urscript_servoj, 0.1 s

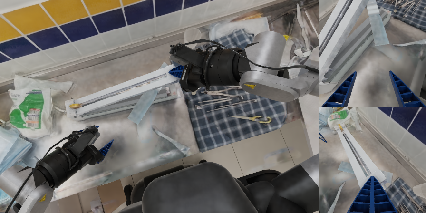R joints 51 -125 -69 -124 63 -36 83, 398 -118 253, 39 55 -74, 82 -57 1, 0. L joints 11 81 10 -142 -88 -48 -71, 293 166 132, 36 -61 -71, -86 -52 0, 67. Camera 194 -9 892, 18 -6 -98, -31 -95 0
servoj([0.8880, -2.1859, -1.2076, -2.1650, 1.0995, -0.6279, 1.4451]) # right
rq_move(255) # right
servoj([0.1876, 1.4123, 0.1816, -2.4822, -1.5325, -0.8374, -1.2396]) # left
rq_move(86) # left

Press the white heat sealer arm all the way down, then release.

servoj([0.9790, -2.1780, -1.1352, -2.2000, 1.1804, -0.5149, 1.4161]) # right
rq_move(84) # left
